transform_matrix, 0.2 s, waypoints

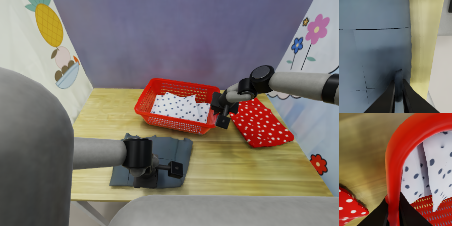R 557 -132 92, 28 15 -95, 23 95 22, 9. L 291 130 30, -1 0 -100, -100 0 1, 9. Base. Camera 63 58 595, 70 1 -71, 1 -100 0
right matrix: -0.932 0.230 0.280 0.557 0.279 0.948 0.153 -0.132 -0.230 0.220 -0.948 0.092; gripper: 0.009
left matrix: -0.004 -1.000 -0.010 0.291 -1.000 0.004 0.004 0.130 -0.004 0.010 -1.000 0.030; gripper: 0.009
base: 0.000 0.000 0.000

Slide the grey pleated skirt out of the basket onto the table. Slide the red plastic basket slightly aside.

right matrix: -0.964 0.056 0.260 0.583 0.109 0.975 0.195 -0.143 -0.242 0.216 -0.946 0.095; gripper: 0.000
left matrix: 0.015 -1.000 -0.017 0.295 -1.000 -0.015 0.008 0.075 -0.008 0.017 -1.000 0.030; gripper: 0.000
